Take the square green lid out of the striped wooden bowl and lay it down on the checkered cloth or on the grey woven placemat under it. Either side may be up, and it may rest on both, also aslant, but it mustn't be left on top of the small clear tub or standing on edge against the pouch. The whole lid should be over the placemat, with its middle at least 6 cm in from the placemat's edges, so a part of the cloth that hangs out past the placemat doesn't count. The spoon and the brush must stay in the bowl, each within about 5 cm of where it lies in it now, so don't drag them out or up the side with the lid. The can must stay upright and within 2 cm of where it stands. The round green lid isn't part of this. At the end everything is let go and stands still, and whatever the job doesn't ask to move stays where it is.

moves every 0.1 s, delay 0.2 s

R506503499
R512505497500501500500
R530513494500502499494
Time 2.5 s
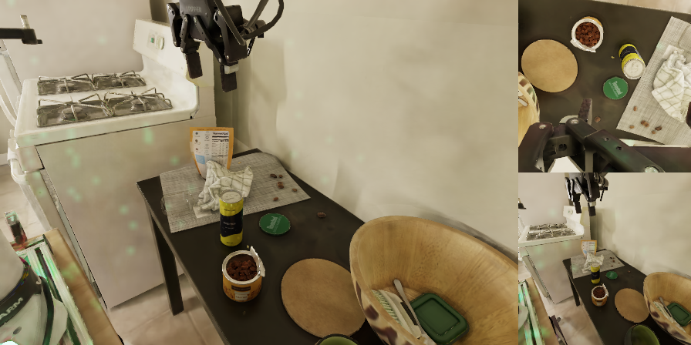C533 R483531354510599509433500574088e379468278

R546520490499504499494
R565529484498505499488
R577534482497505499493
R585537481497505499489
R589537481496505499494
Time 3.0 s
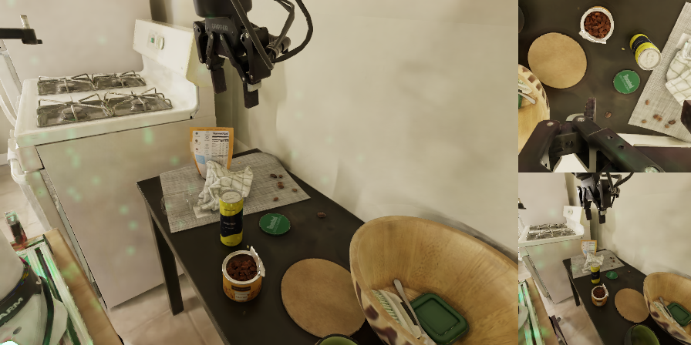C533 R497538352513599510437500578075e387464283

R590537481496505499489
R591537482496505499494
R591538482496505499489
R590539484496505499494
R590541485497505499489
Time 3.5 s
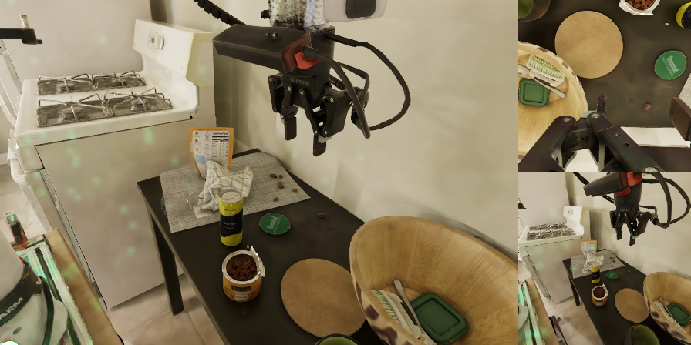C533 R526553345516598507444503583062e408460298

R590543485497505499494
R589546485498505499489
R589548485498505499494
R588551485498505499490
R587553486498505499495
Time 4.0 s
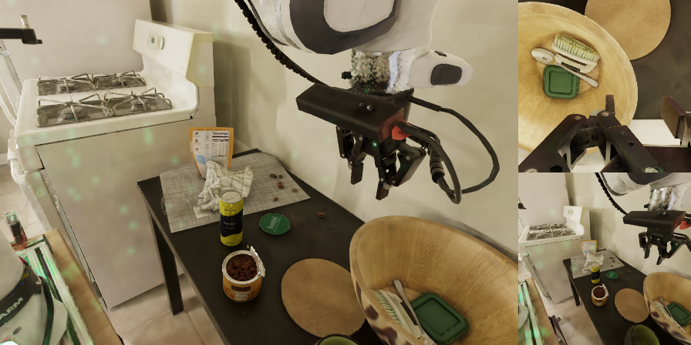C533 R558571339518598503452506588044e436466315

R583558487498504499491
R579563489498503499495
R566565492499502499494
R555564495499502499500
R539551499
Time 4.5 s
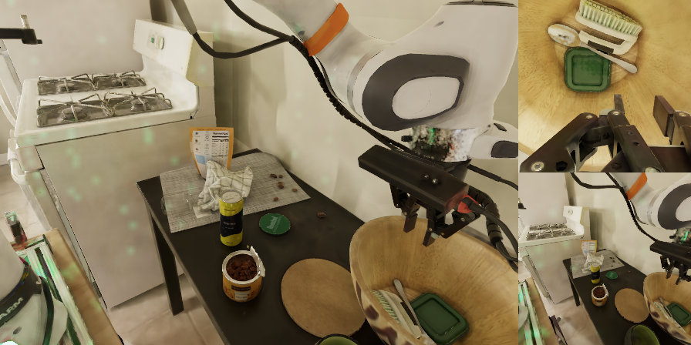C533 R581593333519598499458509590033e457481325

R527536502
R518518503
R513505503
R510497503
R509495502
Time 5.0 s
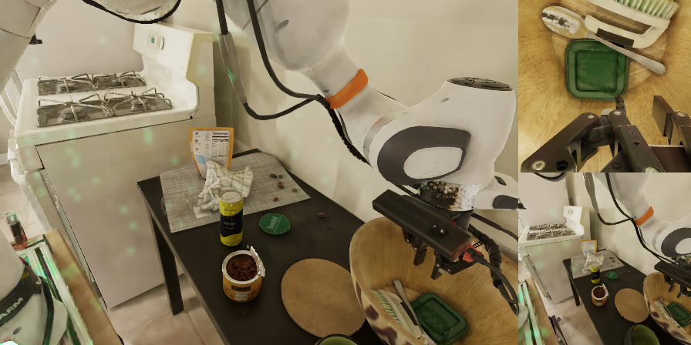C533 R587606333519598497459511591032e467492327

R507497502
R505499501
R503501500
R501502500
R499502501
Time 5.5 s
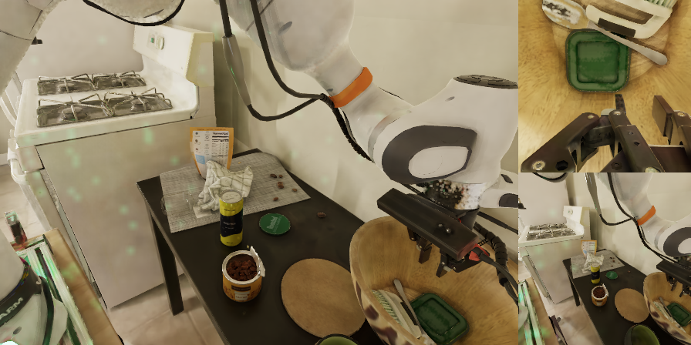C533 R590604333520598499459509591032e468492327

R498501501
R498500501
R498499500
R498499500
hold
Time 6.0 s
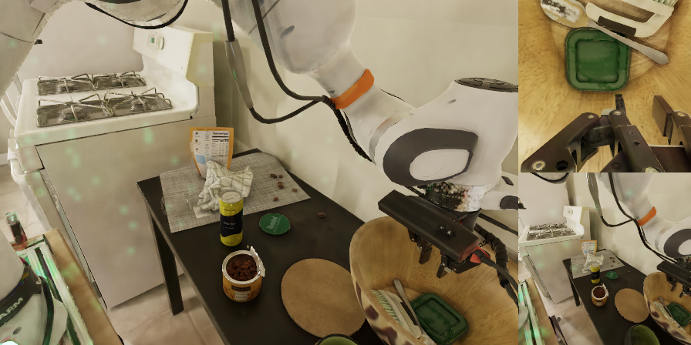C533 R590605334520598499459509591032e468493327

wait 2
R499505498
R499511497
R498527494
R498542491
R502550491501500498500
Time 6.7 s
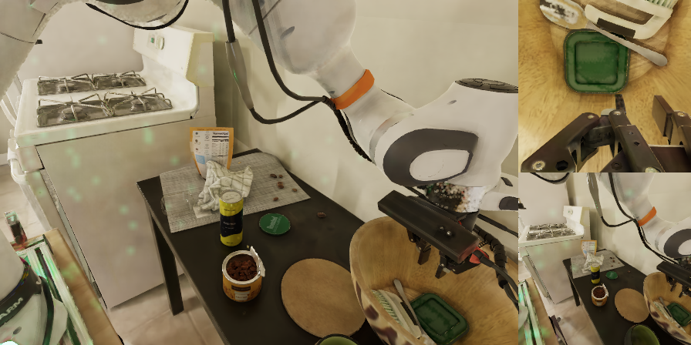C533 R589608333518598499459508591032e470495327

R506552493
R508542495500500497500
R510531498500500497500
R511521502500500497500
R511516503501499496500
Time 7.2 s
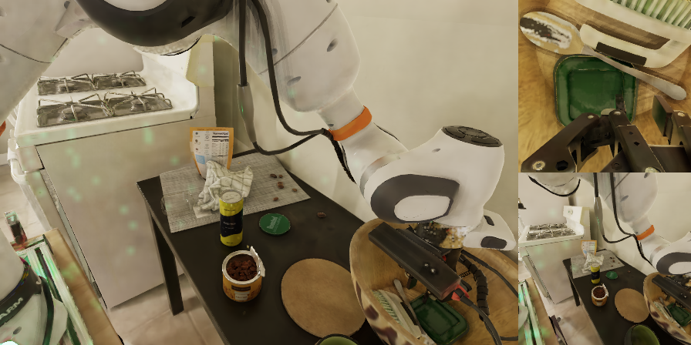C533 R588624330517599499459508591032e474501327

R509512503501500496500
R508509501501500497500
R507507500500500497468
R507507500500500497468
R506507501500500497471
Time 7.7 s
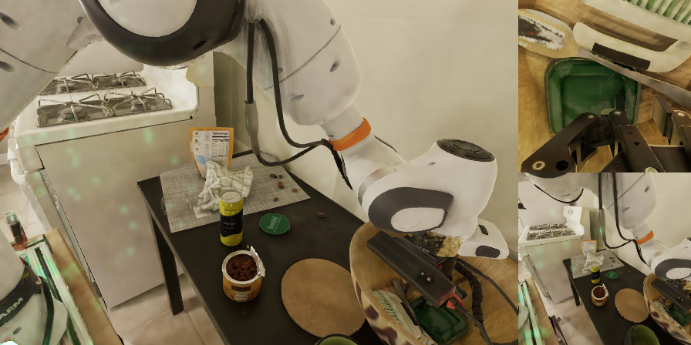C533 R589627331518598500458508591030e475504327

R504508501500500497481
R504509503500499498487
R504508502500499498487
R504508502500499498487
R504508502
R504508502
R504508502
R504508502
R503508502
R503508502
R503508502
R503508502
R503508502
R503508502
R503508502
R503508502
R501500501500500495490
R499492500501500492490
R499486501501500491490
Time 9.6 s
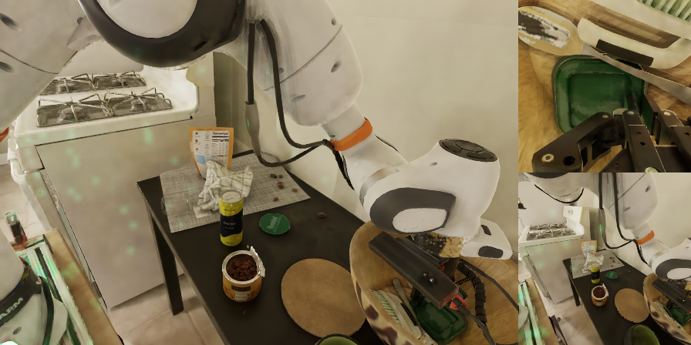C533 R590626331519598500458508591013e475504326

R498480500501500492490
R499474500501500495490
R499469500501500497490
R500464501
R499461500
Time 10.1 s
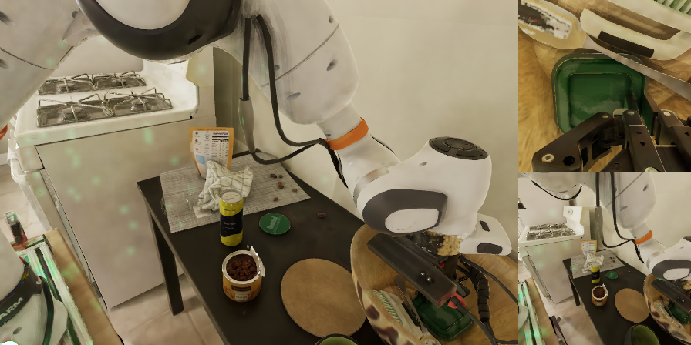C533 R592622331526597501459510591013e474501326

R496458500
R493456499499500502490
R489446499498500504490
R486437500497500505490
R485433501497500506490
